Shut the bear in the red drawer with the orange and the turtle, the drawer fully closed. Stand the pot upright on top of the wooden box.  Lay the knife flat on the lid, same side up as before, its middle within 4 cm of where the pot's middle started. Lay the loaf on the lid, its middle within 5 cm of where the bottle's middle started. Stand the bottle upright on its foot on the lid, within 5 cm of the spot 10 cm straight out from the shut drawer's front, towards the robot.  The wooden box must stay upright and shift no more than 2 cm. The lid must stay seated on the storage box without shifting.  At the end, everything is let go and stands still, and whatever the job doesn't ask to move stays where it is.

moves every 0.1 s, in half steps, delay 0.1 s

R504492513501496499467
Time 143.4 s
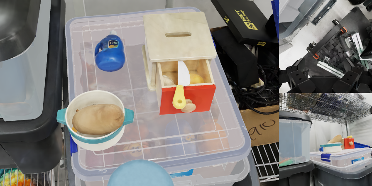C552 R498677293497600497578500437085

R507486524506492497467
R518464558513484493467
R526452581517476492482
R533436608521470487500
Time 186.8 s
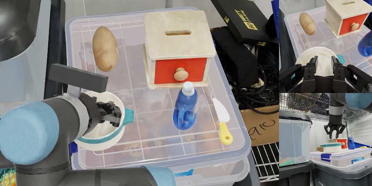C552 R481662363533568565590499456030

R499498425507550499500
R498500446506534497500
R500500477501514499500
R499498487
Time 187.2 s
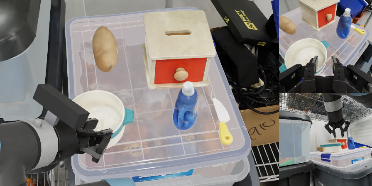C552 R481662353550566557576500434030

R497498497
R499496499
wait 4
R504514507501504501500
R511530514501508501500
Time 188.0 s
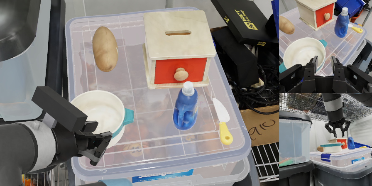C552 R482662353550566557575500434030

R525552529500508500500
R536562537499508499500
R535554536
R528540529
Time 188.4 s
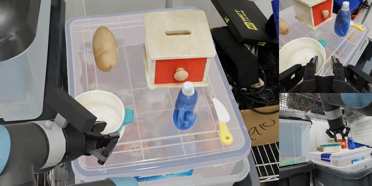C552 R486671358552566554572500431030

R515522513
R510516507
R503508500500500500470
R500506500500500500470
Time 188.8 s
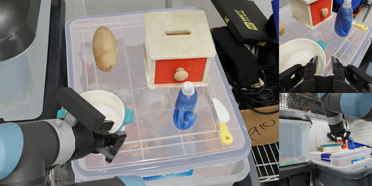C552 R488673360552566554572500430030

R500506500500500500470
R500506500500500500485
R501504501500500500493
R501504499499500499493
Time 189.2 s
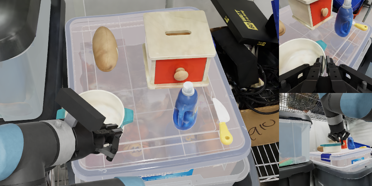C552 R488673360552565555572501431007

R500504500499500499493
hold
hold
hold
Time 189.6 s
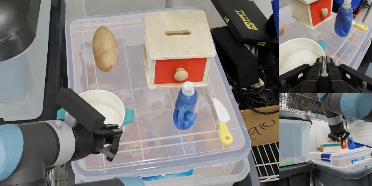C552 R488673360553565555572500430007

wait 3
R501488501
R504472504
R507430510
R510394516
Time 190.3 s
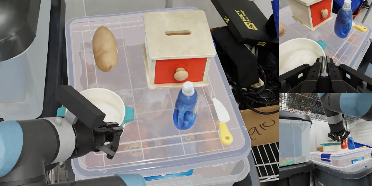C552 R489669361553566554572499431007

R524366530501496501493
R535360541501492501493
R559384566501480501493
R576408583503472500493
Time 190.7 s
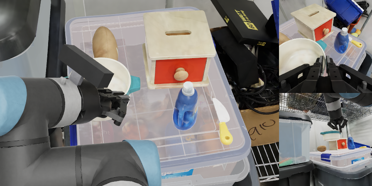C552 R494647368549566556575499434007

R594448599503462500493
R596468604503460500493
R599484607501458499493
R601484609501458499493
